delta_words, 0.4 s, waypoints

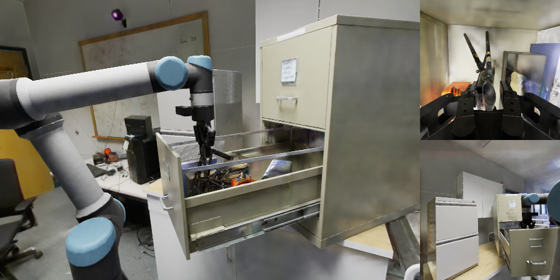R -28 211 720, 0 100 0, -43 0 90, 30. Camera 594, -1 23 97, 100 5 0

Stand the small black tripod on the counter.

R left 12 up 150 away 17 tipaway 1 ccw 7 tipright 3 close 30
